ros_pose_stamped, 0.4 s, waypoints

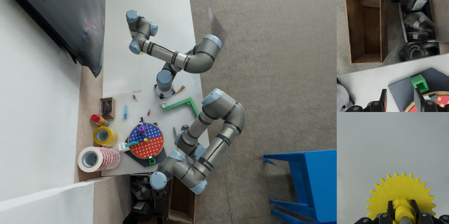R 68 -610 251, 0 -5 -100, 41 91 -4, 28. L 297 300 271, 1 0 -100, 86 -51 1, 41. Camera 219 244 1429, -11 -24 -96, -91 42 0
right_pose: {position: {x: 0.0681, y: -0.6097, z: 0.2512}, orientation: {x: 0.212, y: 0.977, z: -0.023, w: 0.006}}
right_gripper: {position: 0.0283}
left_pose: {position: {x: 0.2974, y: 0.3003, z: 0.2713}, orientation: {x: 0.868, y: 0.497, z: 0.002, w: 0.004}}
left_gripper: {position: 0.0410}

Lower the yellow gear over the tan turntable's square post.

right_pose: {position: {x: 0.0953, y: -0.5858, z: 0.2596}, orientation: {x: 0.207, y: 0.978, z: -0.023, w: 0.018}}
right_gripper: {position: 0.0000}
left_pose: {position: {x: 0.2975, y: 0.3001, z: 0.2713}, orientation: {x: 0.868, y: 0.497, z: 0.003, w: 0.004}}
